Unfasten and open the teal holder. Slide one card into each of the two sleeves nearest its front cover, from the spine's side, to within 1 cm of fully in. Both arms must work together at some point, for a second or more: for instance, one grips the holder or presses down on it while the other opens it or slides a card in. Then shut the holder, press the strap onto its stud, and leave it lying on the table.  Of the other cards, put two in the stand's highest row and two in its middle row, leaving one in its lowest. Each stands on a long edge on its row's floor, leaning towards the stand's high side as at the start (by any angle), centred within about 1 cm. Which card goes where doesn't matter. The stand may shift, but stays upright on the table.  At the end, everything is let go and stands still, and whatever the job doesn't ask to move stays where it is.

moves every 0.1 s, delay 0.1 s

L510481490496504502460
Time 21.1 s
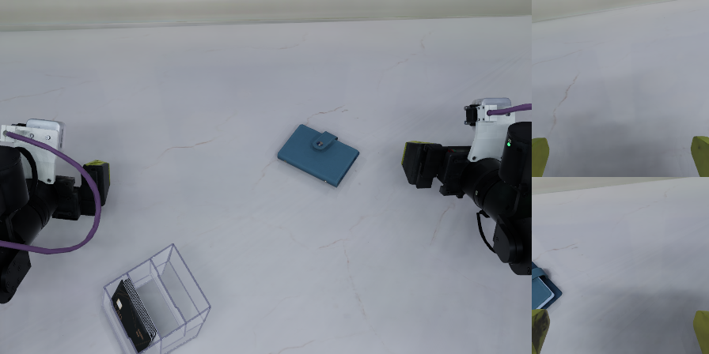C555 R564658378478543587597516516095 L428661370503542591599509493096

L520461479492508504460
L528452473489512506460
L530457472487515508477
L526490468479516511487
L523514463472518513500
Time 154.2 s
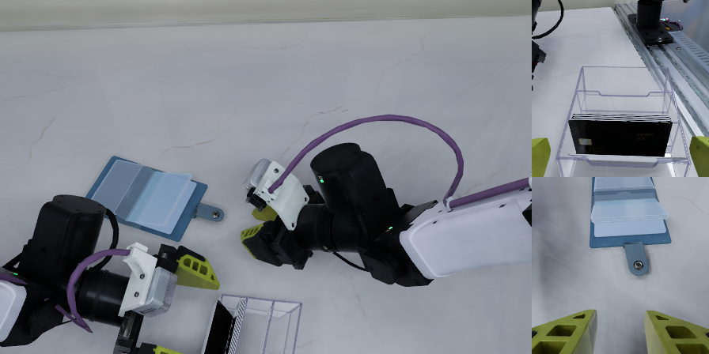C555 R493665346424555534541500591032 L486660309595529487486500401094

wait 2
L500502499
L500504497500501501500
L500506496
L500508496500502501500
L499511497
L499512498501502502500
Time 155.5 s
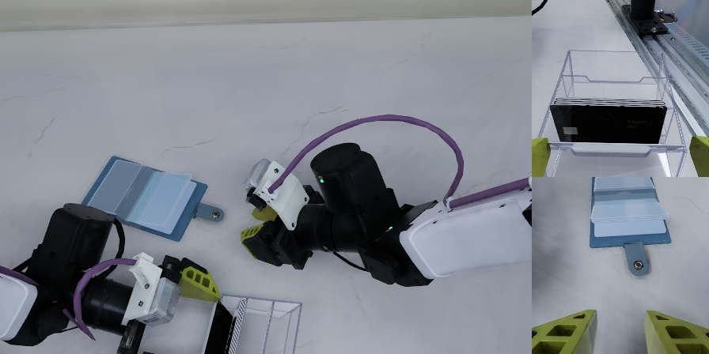C555 R493665346424555534541500591032 L485665307594531483483497401094

L501500502
L501500502
L501500502
L501500502
L501500502
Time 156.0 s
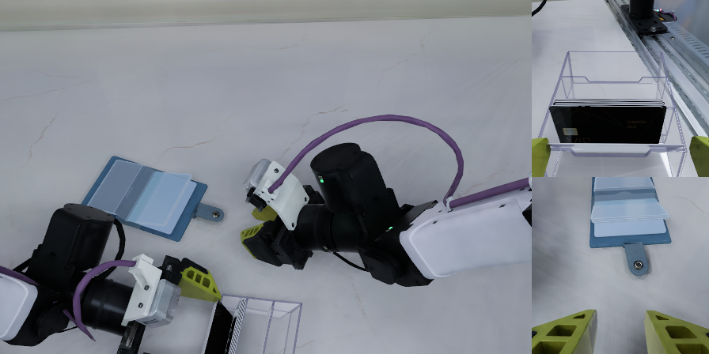C555 R493665346424555534541500591032 L486665307594531483483499402094

L501500502
hold
hold
hold
hold
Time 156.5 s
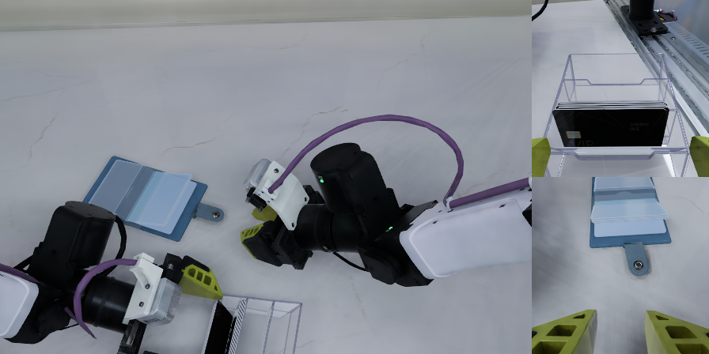C555 R493665346424555534541500591032 L486664307594531483482500402094

hold
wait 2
L500501501500500500495
L500501501500500500495
L500500501500500500495
L500500500500500500495
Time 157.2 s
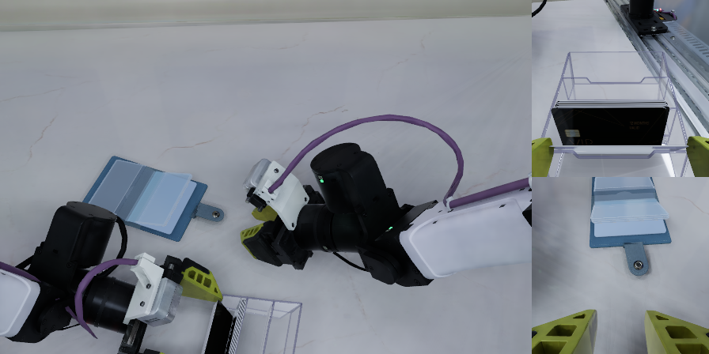C555 R493665346424555534541500591032 L486665307593531483482499402089

L499500500500500500495
L499500500500500500495
L499500500500500500495
L499500500500500500495
L499500500500500500495
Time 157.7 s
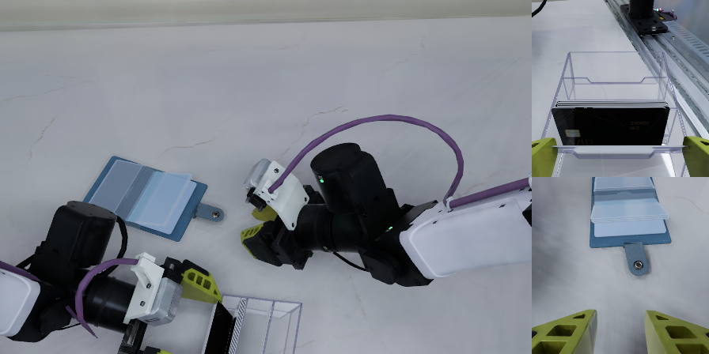C555 R493665346424555534541500591032 L486665307593531483482499402084

L500500500500500500508
hold
hold
hold
L500489500
L500478500
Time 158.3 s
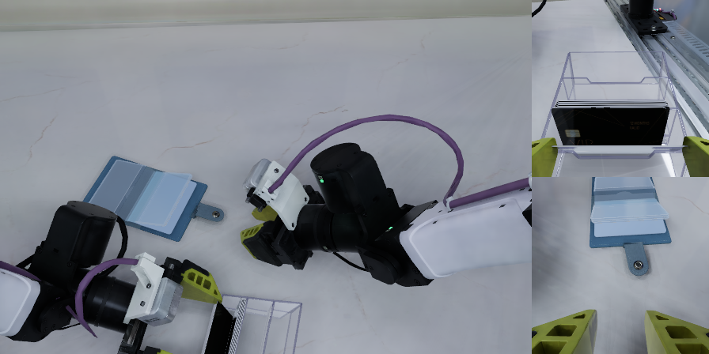C555 R493665346424555534541500591032 L486665307593531482482499402084

L500468500
L500463501
L499466498
L499469497497500501500
L494476507499500509500
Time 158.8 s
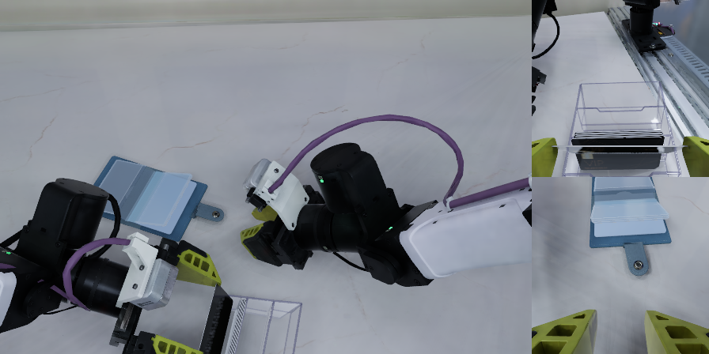C555 R493665346424555534541500591032 L486653308594531483482502402084

L490483518502500516500
L486493525504500523500
L482507522503500528500
L479517517501500531500
L477517518503501532500
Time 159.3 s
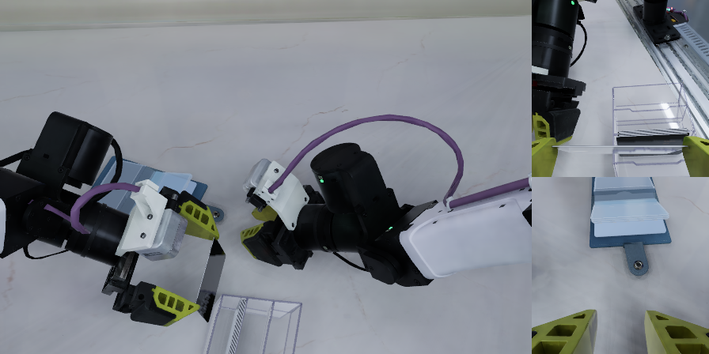C555 R493665346424555534541500591032 L485644318587548486480506402084

L477514522504501532500
L477513524505500531500
L477513523505500531500
L477512523505500532500
L477511524506501532500
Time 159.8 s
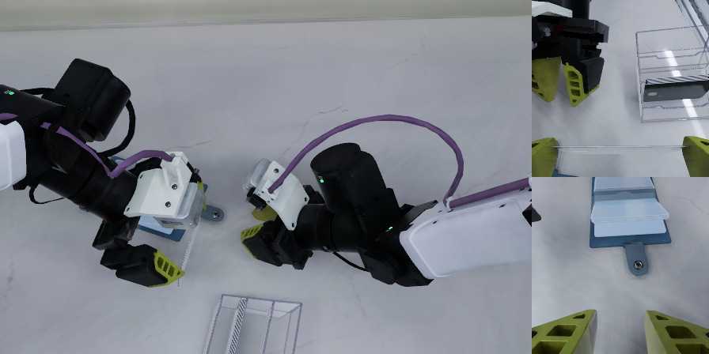C555 R493665346424555534541500591032 L479646330565575490478507403084

L478510524506501532500
L477510524506501532500
L476509525506500532500
L476508525506500532500
L475507525507500532500
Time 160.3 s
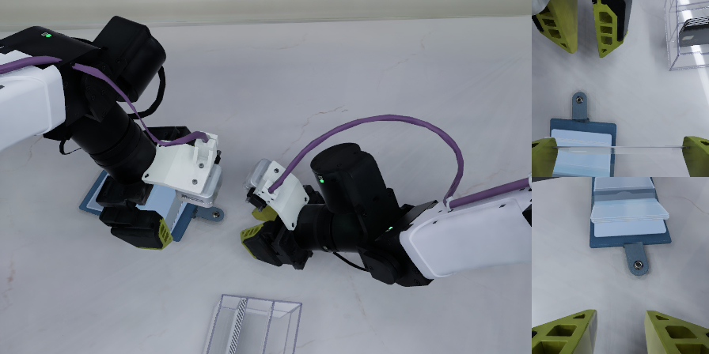C555 R493665346424555534541500591032 L474647341536593497473508404084

L475506526507500533500
L474506527507500533500
L474505528507500533500
L473504527507499533500
L473504526508499533500
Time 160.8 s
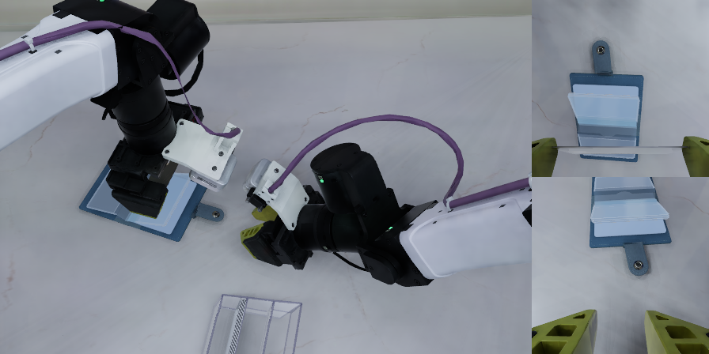C555 R493665346424555534541500591032 L469648353503600506469507405084

L474504525508499533500
L476509520506499528500
L478514517505498523500
L481522511504497516500
L486527508503497511500
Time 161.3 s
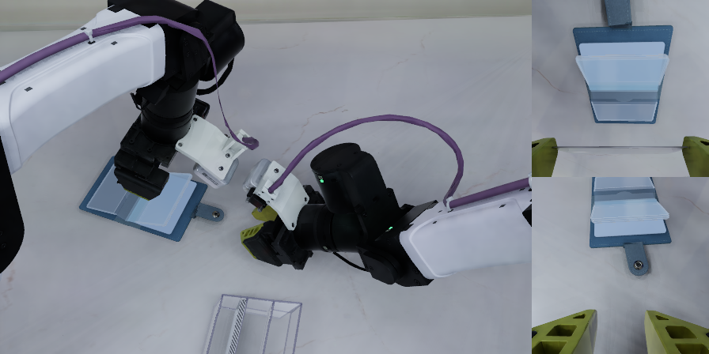C555 R493665346424555534541500591032 L464652362475596512465503406084

L489531506503497507500
L491533507503497506500
L493530508503497505500
L495521508503498504500
L494518507503498504500
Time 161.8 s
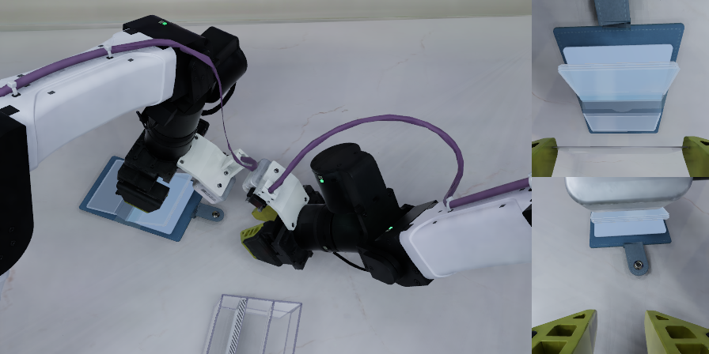C555 R493665346424555534541500591032 L463660362471595512465502406084

L493517505503498504500
L492518504502498505500
L492518504502498505500
L492518504502497505500
L491518504502497505500
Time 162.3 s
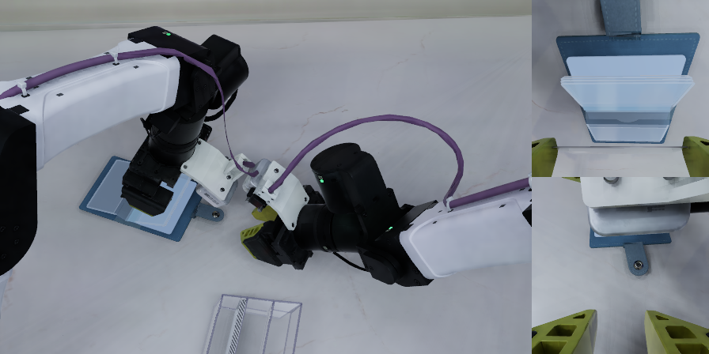C555 R493665346424555534541500591032 L463664363472595514465503407084

L491518503501498505500
L491514503501498505500
L491512502501498505500
L490510502501497505500
L490509502501497505500
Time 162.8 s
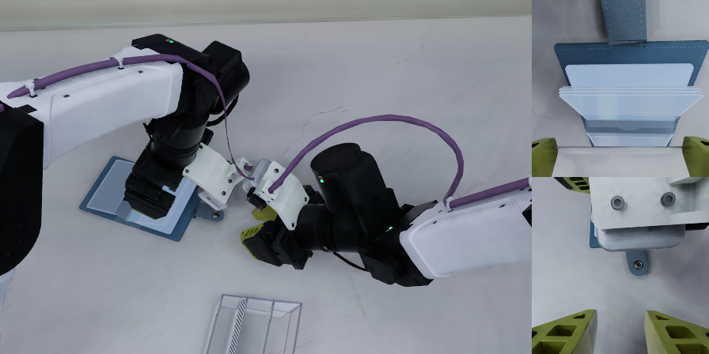C555 R493665346424555534541500591032 L463666364472595514465504407084

L490509501501497505500
L490509501501498505500
L491508501501498505500
L493505501501498503500
L496501502501498502500
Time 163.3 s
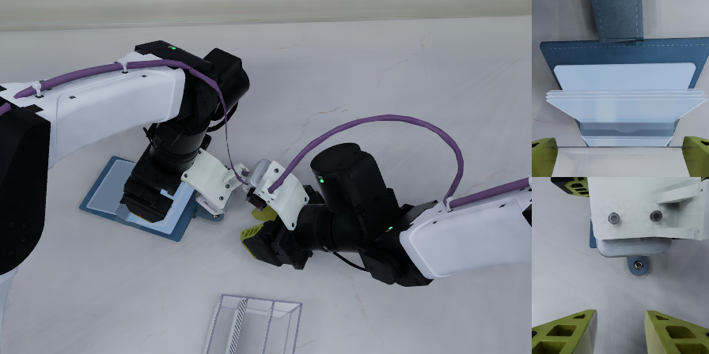C555 R493665346424555534541500591032 L462669364469594514465502406084

L498499501
hold
hold
hold
hold
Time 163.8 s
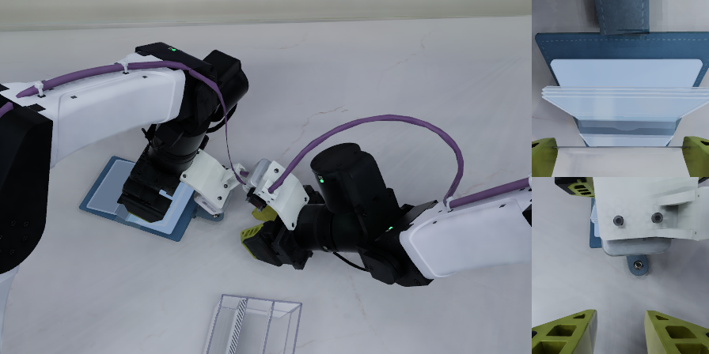C555 R493665346424555534541500591032 L461669364467593514466503406084

L500502499499500499500
L499505498499500498500
L498507497498501497500
L498510496498501496500
L500507497498501496500
L503503499499502496500
L506500499499502496500
L506500498499502496500
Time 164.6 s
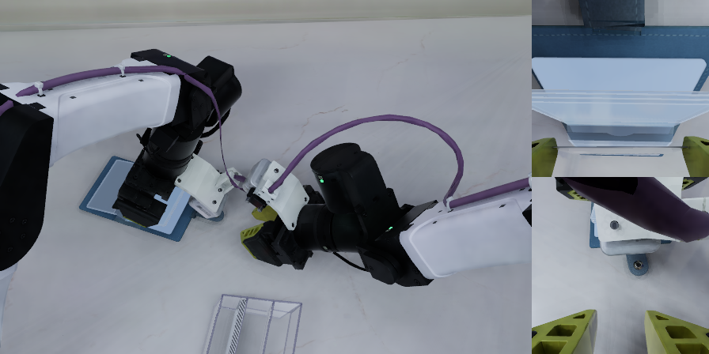C555 R493665346424555534541500591032 L459671364467593513468502405085

L506500498499502496500
L505500498499502496500
L505499498499502497500
L503498498499502498500
L502497500
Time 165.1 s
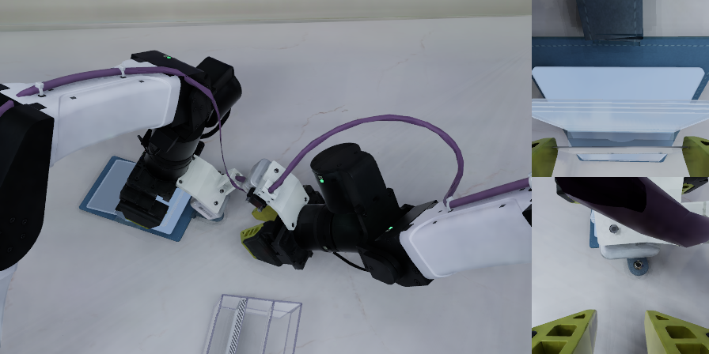C555 R493665346424555534541500591032 L460672363469594512467502405085

L501496500
L501496500
L500496501
L500496501
L500496501
L500496501
L500496501
L500496501
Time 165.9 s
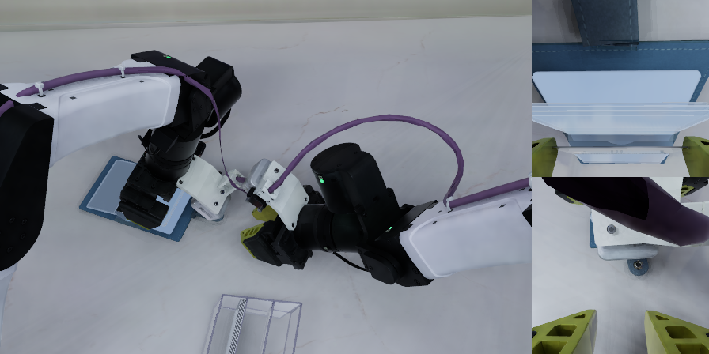C555 R493665346424555534541500591032 L460672363470595512466501406085

L500497500
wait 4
L500503500
L500505500
L500507501499499501500
L499508501
L499510501
L499512501498499501500
L498512501
L498511501
L498511501
L499511501
L499511501
L499511501
L499511501
L499510501
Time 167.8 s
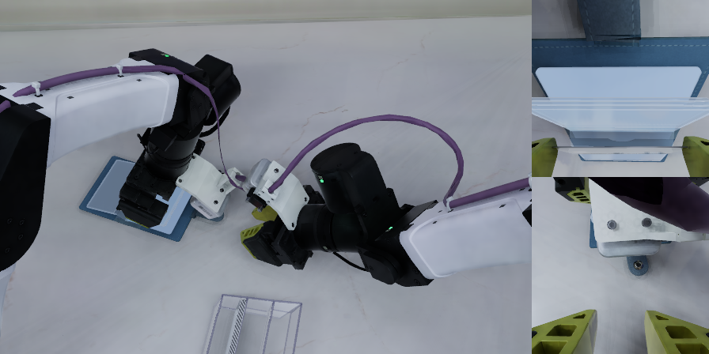C555 R493665346424555534541500591032 L460672363470595512466501406085

L500507502
L501502502
L502500502
L502499502
L501499501
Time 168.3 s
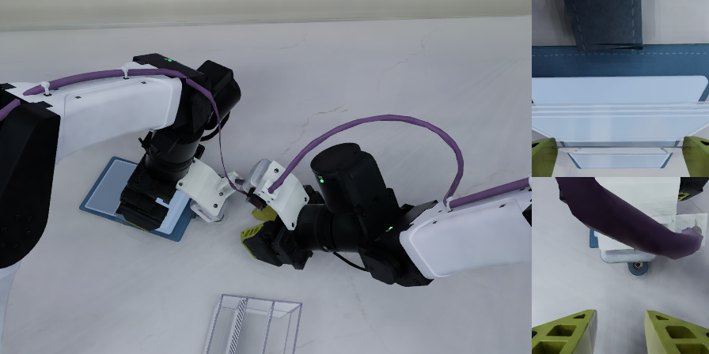C555 R493665346424555534541500591032 L459674363469594511467500406085

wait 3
L499500500
L497501500
L495502501
L494502501
L493502500
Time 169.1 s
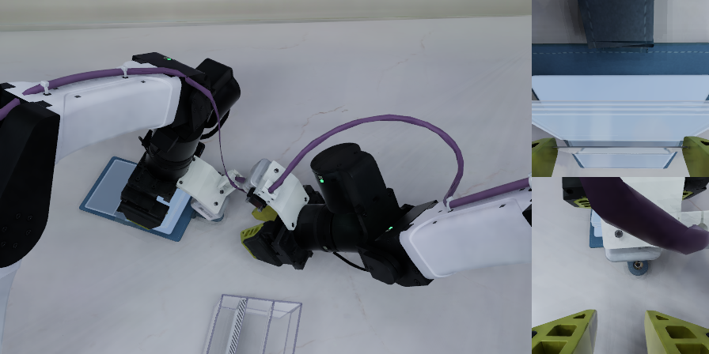C555 R493665346424555534541500591032 L459674364469595511467501405085

L493503499
L493502499
L492502499
L492501498499501502500
L492500497499501503500
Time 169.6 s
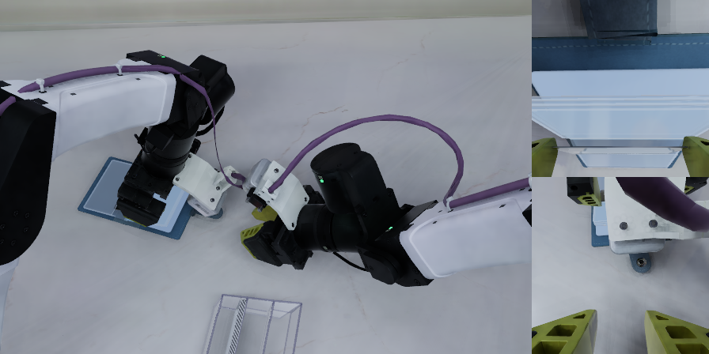C555 R493665346424555534541500591032 L458674365470595512468501405085

L493499497500501506500
L494499497501501508500
L493499497501501509500
L492499497501501509500
L490499498500501507500
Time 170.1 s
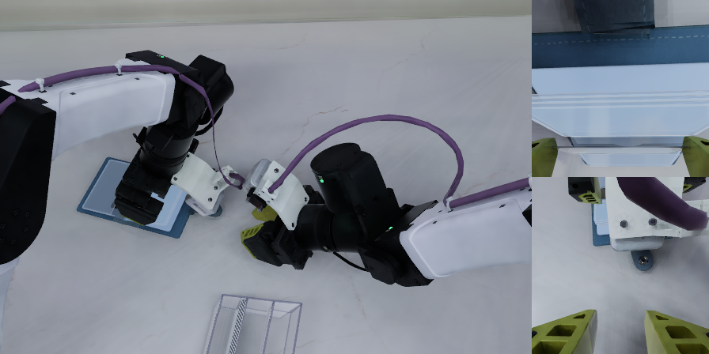C555 R493665346424555534541500591032 L457674366467594512468502405085

L488499498500501506500
L486499499499501505500
L484499500499501504500
L482500500499501503500
L480500501499501503500
